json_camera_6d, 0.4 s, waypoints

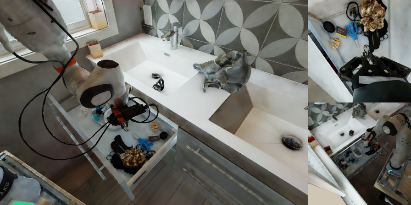R -148 111 744, 2 70 71, -87 36 -33, 18. Camera 447, -5 -71 -70
{"arm": {"position": [-0.148, 0.111, 0.744], "rotation": [0.494, 0.615, -0.614, -0.869, 0.364, -0.334], "gripper": 0.018}}

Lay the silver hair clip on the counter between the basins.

{"arm": {"position": [-0.120, 0.015, 0.613], "rotation": [-0.027, 0.733, -0.679, -1.000, -0.013, 0.026], "gripper": 0.000}}
